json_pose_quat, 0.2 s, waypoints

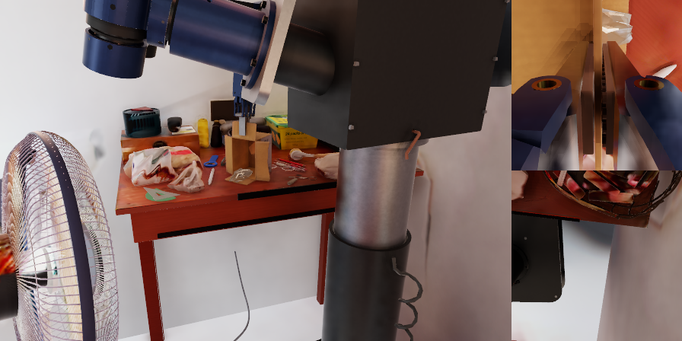R 333 -426 259, 2 1 -100, 0 -100 -1, 75. L 450 69 155, -7 10 -99, -57 81 12, 3. Camera -552 466 405, 86 -38 -33, -40 -92 0
{"right": {"position": [0.333, -0.426, 0.259], "rotation": [0.004, -1.000, -0.002, -0.009], "gripper": 0.075}, "left": {"position": [0.450, 0.069, 0.155], "rotation": [0.019, 0.299, -0.952, -0.059], "gripper": 0.003}}

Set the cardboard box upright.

{"right": {"rotation": [0.005, -1.000, -0.001, -0.009]}, "left": {"gripper": 0.000}}
